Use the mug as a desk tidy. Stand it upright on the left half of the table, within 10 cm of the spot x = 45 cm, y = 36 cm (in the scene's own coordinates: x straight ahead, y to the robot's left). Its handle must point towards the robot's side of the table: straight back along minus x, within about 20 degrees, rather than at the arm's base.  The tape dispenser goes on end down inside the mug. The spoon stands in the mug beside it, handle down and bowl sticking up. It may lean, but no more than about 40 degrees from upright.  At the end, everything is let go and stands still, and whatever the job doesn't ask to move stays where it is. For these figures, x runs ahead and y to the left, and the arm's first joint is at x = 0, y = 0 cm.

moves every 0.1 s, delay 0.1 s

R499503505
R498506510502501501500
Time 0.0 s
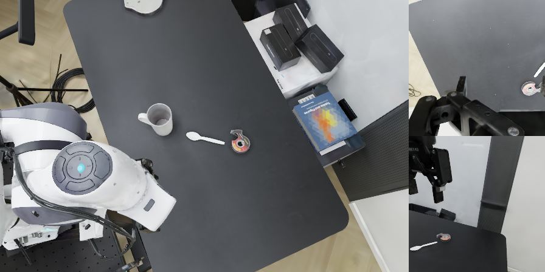C572 R477681270514599499484503599088e350598259

R496515524503502502500
R495523536504503502500
R493534553504505503462
R492542564504506503462
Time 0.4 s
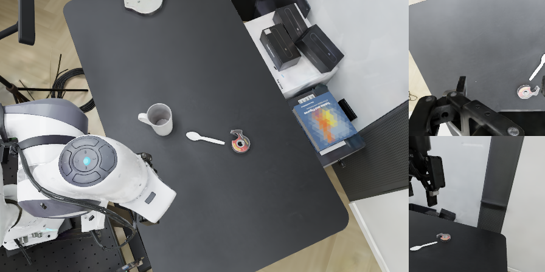C572 R476685276511599501485501599087e351597259

R492545568503507503464
R492546567503507503474
R492545565502507503484
R493545564502507503493
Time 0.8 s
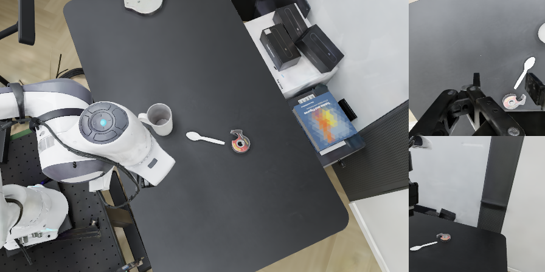C572 R472698296507600503490498599053e358595262

R493545564502508503500
R493546564503508504500
R493549565503508504500
R494551566503507504500
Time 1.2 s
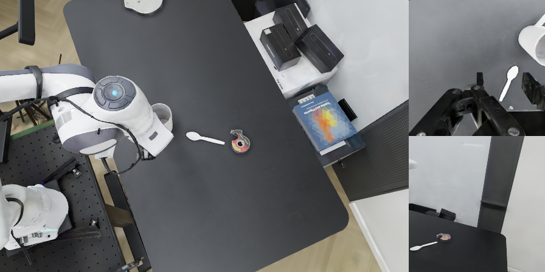C572 R468712315504600504496497600050e369593267

R496547560502507504500
R498543554502506503500
R502532541502505503500
R504523531502504502500
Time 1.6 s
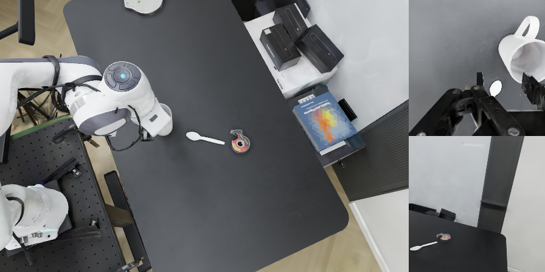C572 R465726331501600504500496600050e382593275

R506512520501503501500
R506504513501503500500
R505499509
R504498507
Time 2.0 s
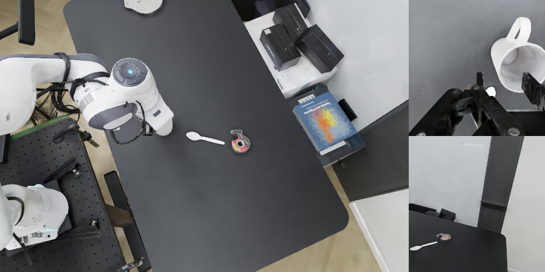C572 R465731336499600504502496600050e389594279

R503498506
R503498505
R502499505
R501499503
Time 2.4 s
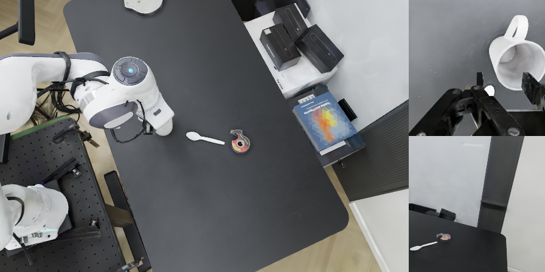C572 R466730336500600505503495600050e389594279

hold
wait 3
R500504500
R501507500
R501516500
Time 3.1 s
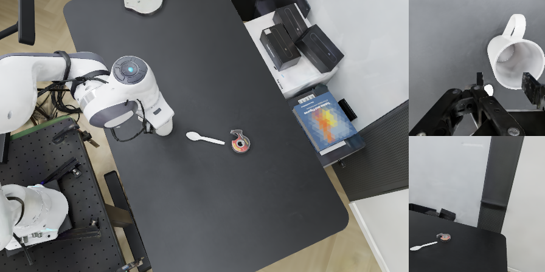C572 R466730337500600505504495600050e389594280

R500524499
R500532499
R499537498
R498537497
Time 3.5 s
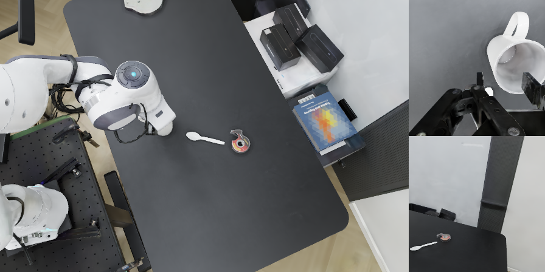C572 R467736338500600506504494600050e394595282

R498535496
R498528496
R499523496
R499515496
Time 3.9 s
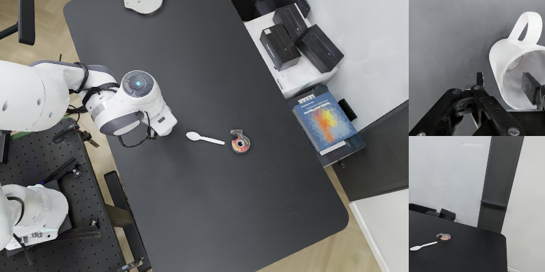C572 R466747338499600506504494600050e402598286

R500510496
R500504496
R501501496
R501499496
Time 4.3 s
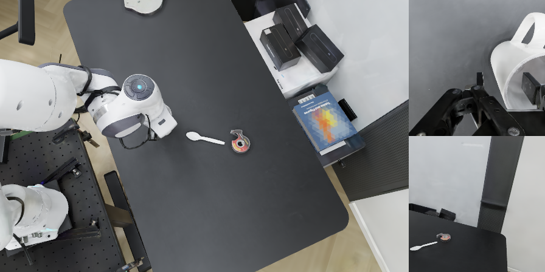C572 R466750338499600506505494600050e405599287

R501499496
R501499496
R501499496
R501499496
R501499496
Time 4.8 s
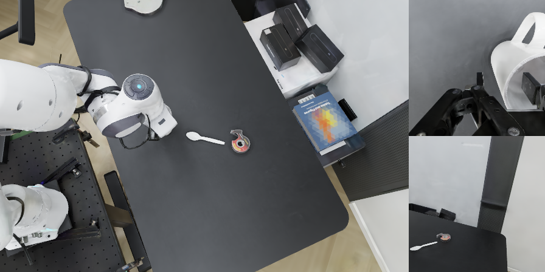C572 R466750338500600506504494600050e405599287

R500499496
R500499497
R499499498
R498499499
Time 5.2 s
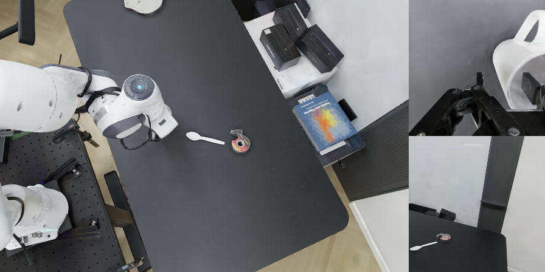C572 R467750337500600505504495600050e405599287

R498499499
R498499499
R498499499
R498499499
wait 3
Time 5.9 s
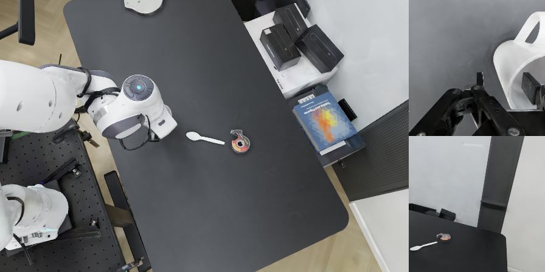C572 R466750337500600505504495600050e405599287

R500499500501500500460
R500500500500500500460
R500500500500500500460
R500500501500500500462
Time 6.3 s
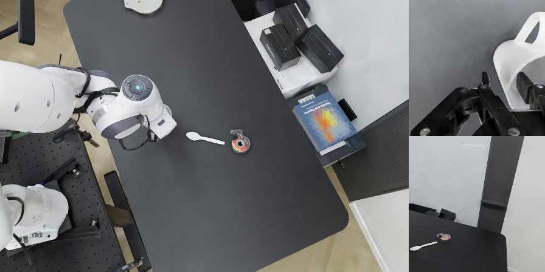C572 R466750337500600505504495600033e404599287

R500500501500500500472
R500500501500500500481
R500501500500500501491
R499501499500500501495
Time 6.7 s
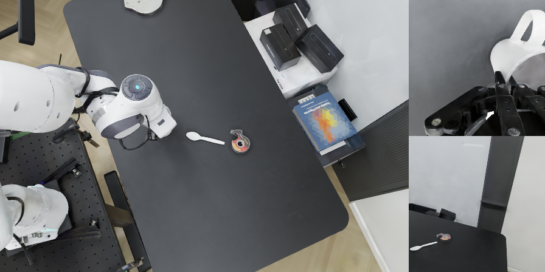C572 R466750337501600506503494600006e404599287

R500501499500500501495
R500501499500500501495
hold
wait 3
R500497500
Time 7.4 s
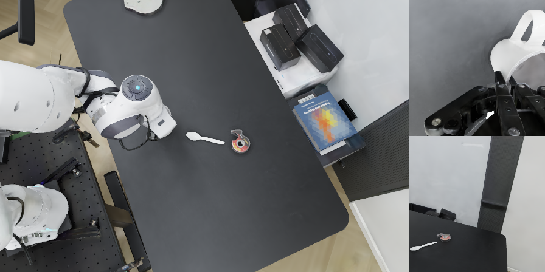C572 R466750337501600506504494600006e404599287

R500493500
R497483506500497501495
R495473512500495500495
R490464534500490500495
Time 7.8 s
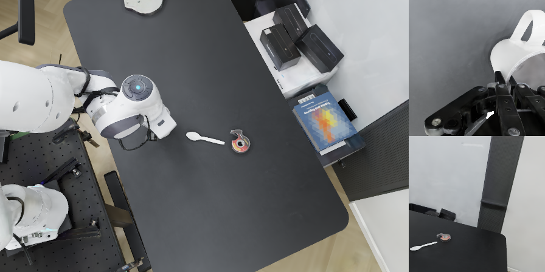C572 R465749337499600505503495600006e403599287

R485458555501486499495
R479463573501483498495
R476471582501481498495
R475483584501480498495
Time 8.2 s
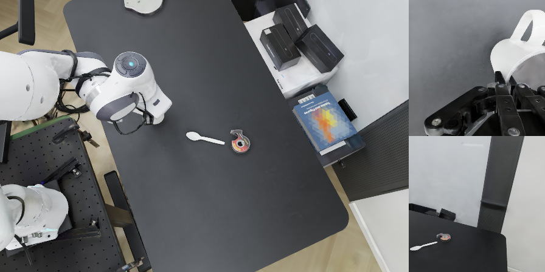C572 R460741350498600505490495599006e399597287

R477493584500481499495
R480506582500482499495
R483516580500483499495
R488525569500487500495
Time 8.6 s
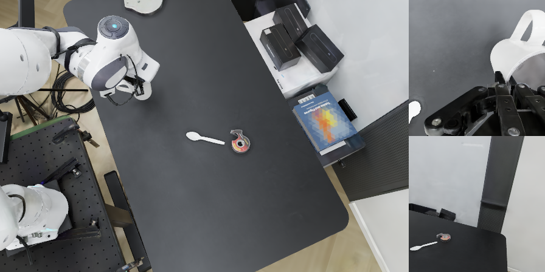C572 R450739372498600505468494595006e400599294

R492530559500490500495
R499527542500494500495
R504521530
R507512521
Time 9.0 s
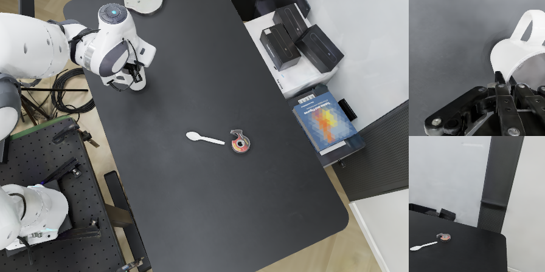C572 R444748385495600503457495590006e406606303

R508505517502501497495
R507502514502501497495
R506501513502501497495
R505501512502501497495
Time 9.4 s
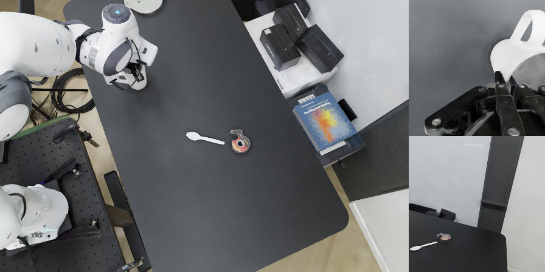C572 R445750387495600503457495590006e409608305

R505501512502501497495
R505501512502502497495
R504501511502501498495
R503501508
R502501505
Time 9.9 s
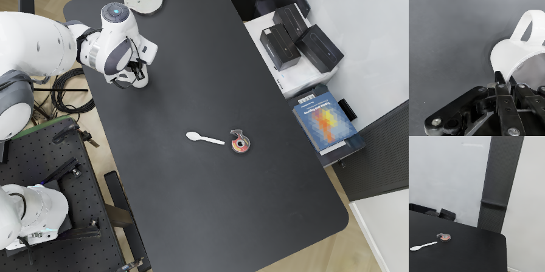C572 R446750389497600505457494590006e409608306

hold
hold
hold
hold
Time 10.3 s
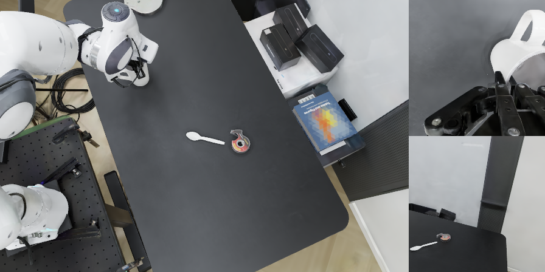C572 R447750390497600505458494590006e410609306

R499500498500500500535
R499500498500500500535
R499500498500500500533
R499501498499500500523
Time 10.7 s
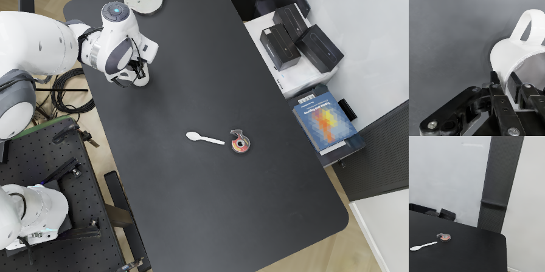C572 R447750391497600506458494590021e410609306

R499501498499500500514
R499500498499500500505
R499500498
R499500498
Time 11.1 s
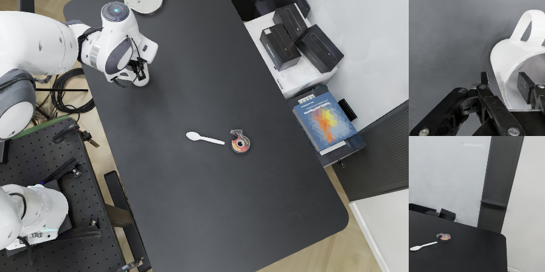C572 R446750390498600505458494590040e409609306

R499500498
R499500498
R499500498
R499500498
R499500498
R499495498
R499490498
R503478496499503500500
R507466495499505500500
R521461487496513499500
R534460480494521498500
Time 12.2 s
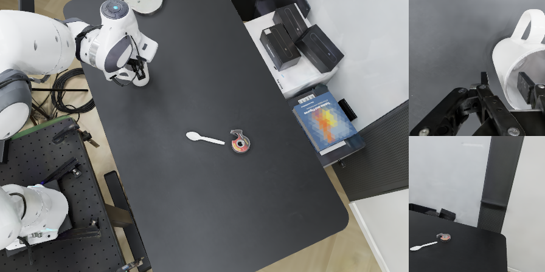C572 R448747389498600504460496592040e408607305

R551471471491530497526
R562482466489536496526
R569493463488539494524
R571501464488541493515
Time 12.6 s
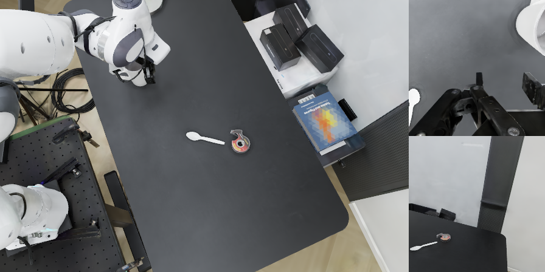C572 R463738379502600494490506599056e407605302

R574508465488543491506
R576513466488544489500
R577515468489543487500
R576516469489542486500
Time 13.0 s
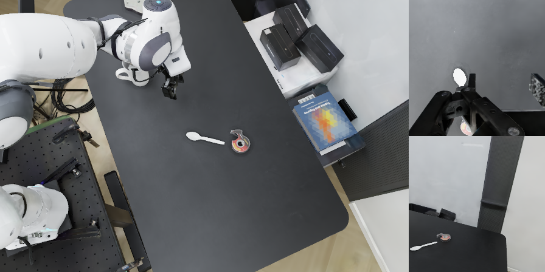C572 R485739365507598480536516592067e412609305

R575517470490541485500
R575517471490540484500
R575518471491539482500
R576520471491538481500
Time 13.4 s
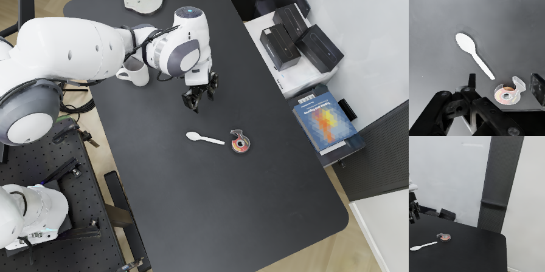C572 R508742352511593466574515566067e420618311

R570522473492532483500
R565524476493527485500
R550522485495518490500
R537519492497512494500
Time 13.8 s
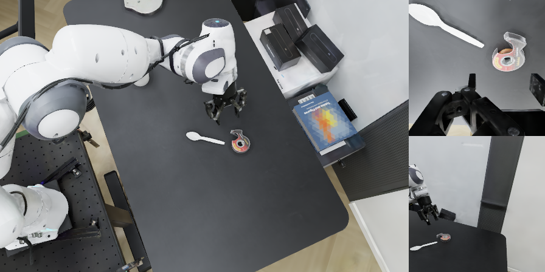C572 R527747342515588455593503536067e427630316

R522514499499507497500
R512509503500504500500
R506506503
R503504503
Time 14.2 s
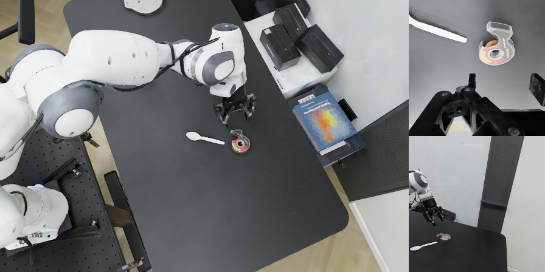C572 R534750340516586451595499530067e431638319

R502504502502501502500
R501505502502501502500
R500506501502501503500
R499506502502500503500
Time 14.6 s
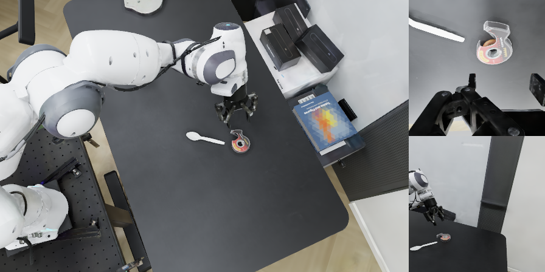C572 R535750340516586451596499529067e431639319

R499504503
R499502503
R499500502
R499499501
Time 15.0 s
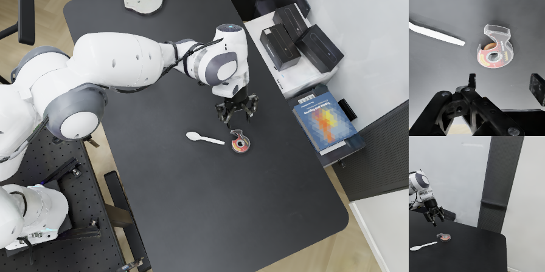C572 R535751340514586452596500528067e432640319

hold
hold
hold
hold
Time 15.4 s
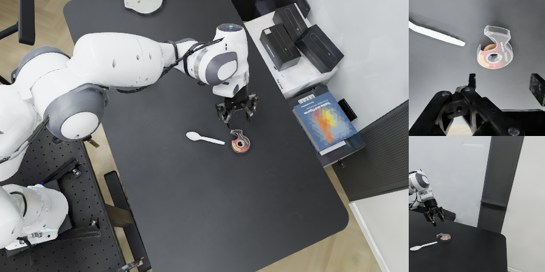C572 R535751341514587452596501529067e433640319

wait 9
R499503499
R499507499
R499518499500501500500
R500528500
R501540500500502499500
R504547501
R507548503501502497500
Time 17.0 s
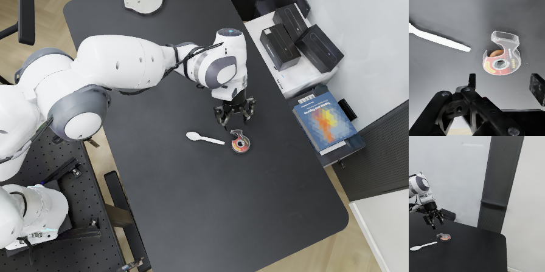C572 R533757339512587451596503528067e433643319

R510546505501502496500
R511538506501501496500
R511531507502501496500
R511522508502501496500
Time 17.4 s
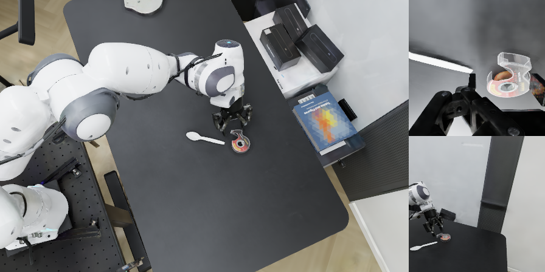C572 R532769339511586450596504528067e435649321

R511515507502501496500
R510511506502501497500
R509510505502501497500
R509509505501501497500
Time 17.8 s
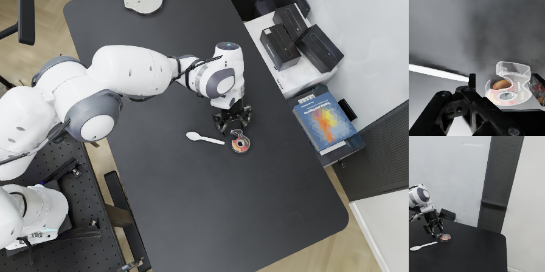C572 R533771339511586451596503528067e436652321

R508508505501501497500
R507508505501500497500
R506507505501500497500
R505505503
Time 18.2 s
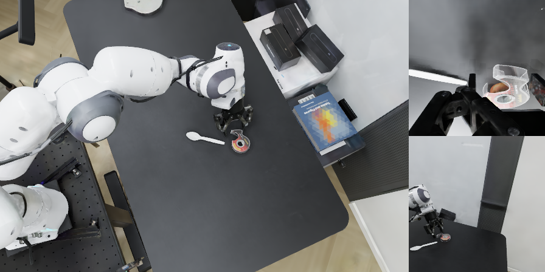C572 R534773340512587451596502527067e437653321

R504502501
R503499500
R502498499
R501497499
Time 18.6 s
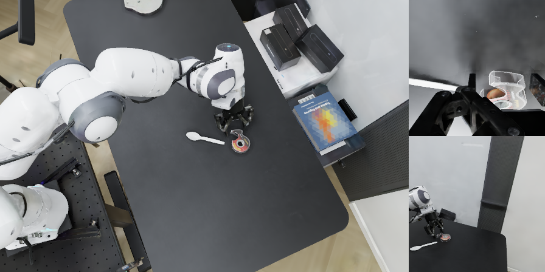C572 R535774341513587452596500527067e437655321

R500498498
R499498498
R499499498
R499499498
R499499498
R499499498
R499499499
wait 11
R499499499500501500460
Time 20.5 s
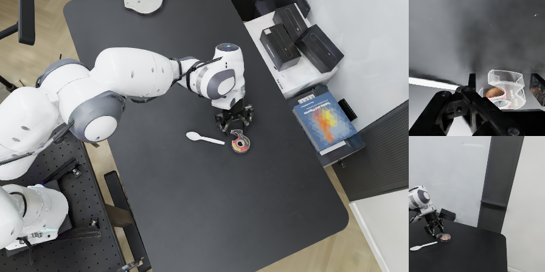C572 R535774341514586452596500528067e437655321

R499499500500501500460
R499499500500500500460
R499499500500500500460
R499499500500500500460
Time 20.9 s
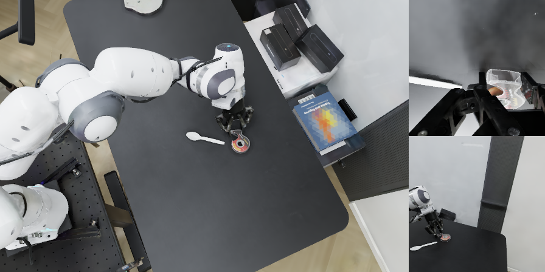C572 R535774340514586452596500527043e437654321

R500500500500500500461
R500500500500500500461
R500500500500500500461
hold
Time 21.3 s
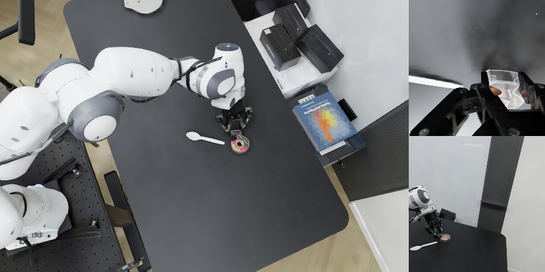C572 R535774340514586452596500527040e437654321

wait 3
R501496500
R501492500
R499478501501500502490
R496466502502499503490
R486451507504495509490
R476440512507491515490
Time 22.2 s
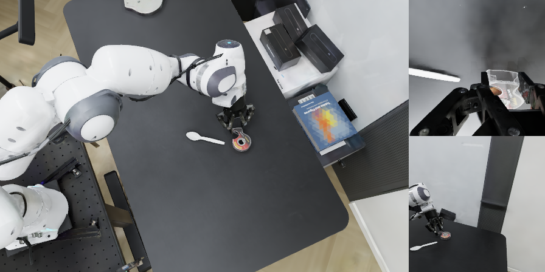C572 R536768341515587453596499528040e436650320

R460437522511487522490
R448437529515485527490
R440443535518482529490
R436449537520481529490
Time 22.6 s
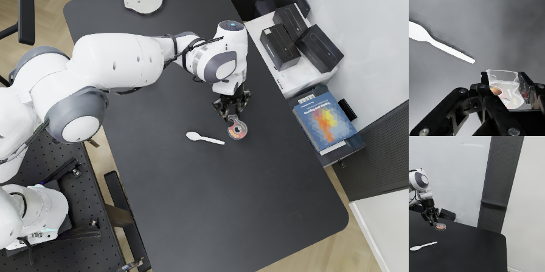C572 R528750349505592462591512540040e432637316

R435457538520481528490
R435463537521481526490
R435467539522480525490
R434468540523480524490
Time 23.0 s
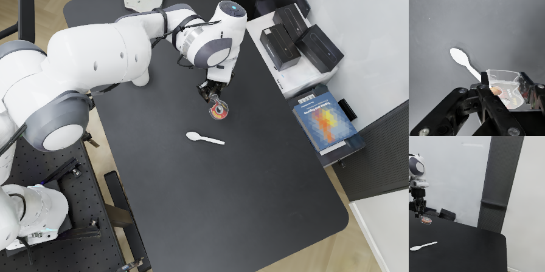C572 R509737361486597480577524559040e429625310

R433468541525479523490
R432467542526480523490
R432468542528480521490
R432469542529480520490
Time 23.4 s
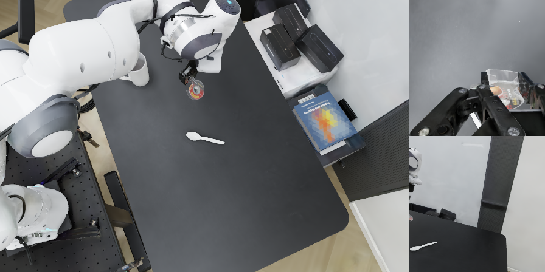C572 R489728375468595497558522578040e426619305

R437472538528482518490
R441474534526484516490
R455479525521488513490
R468483517517491510490
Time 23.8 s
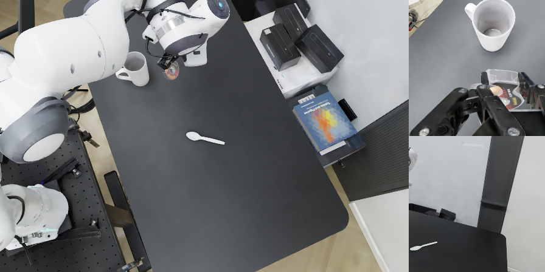C572 R470722388452587513540509591040e423615302

R484487509512495507490
R494489505508497505490
R500490503506499503490
R502490503505499503490
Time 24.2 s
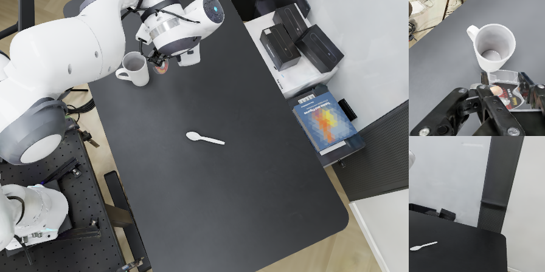C572 R463721390447583517535504594040e423614301

R502489503505499503490
R502489503505500503490
R502491502504500502490
R502493501
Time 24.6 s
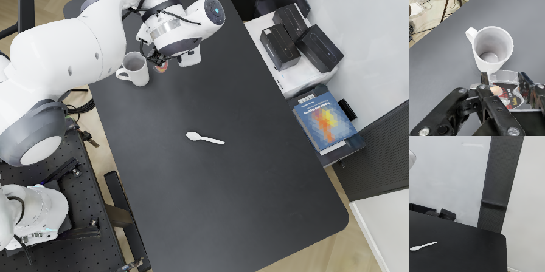C572 R463720391446582519534501594040e423614301

R500496501
R499498502
R500500502
hold
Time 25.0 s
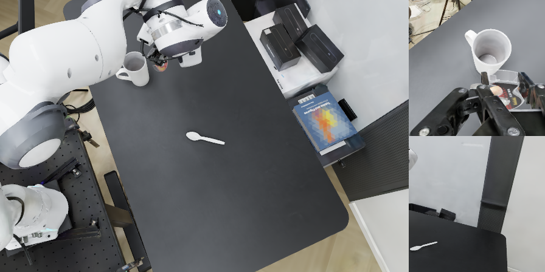C572 R463718391445581520534500594040e423614300

hold
R502501501
R502501501
R502501501
hold
hold
hold
R501502500
R501502500
R501502500
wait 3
